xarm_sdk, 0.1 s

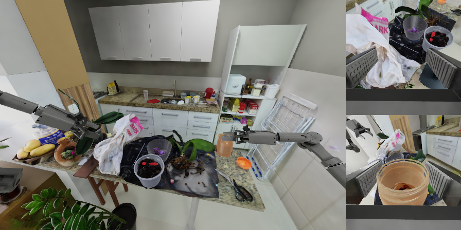R 538 -273 214, 37 89 -27, 84 -45 -31, 69. L 507 347 262, 36 -61 -71, -86 -51 -1, 79. Base. Camera 51 -2 594, 88 -1 -47, -1 -100 1
right.set_servo_cartesian([538.4, -273.2, 214.3, -131.2, -65.9, 15.8])
right.set_gripper_position(723)
left.set_servo_cartesian([507.2, 347.3, 261.5, -179.5, -45.2, -59.8])
left.set_gripper_position(837)
base.move(0.0, 0.0, 0.0)

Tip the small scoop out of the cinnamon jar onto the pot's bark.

right.set_servo_cartesian([543.0, -250.4, 210.9, -124.8, -61.4, 9.6])
right.set_gripper_position(611)
left.set_servo_cartesian([507.2, 347.2, 261.5, -179.5, -45.2, -59.9])
left.set_gripper_position(850)
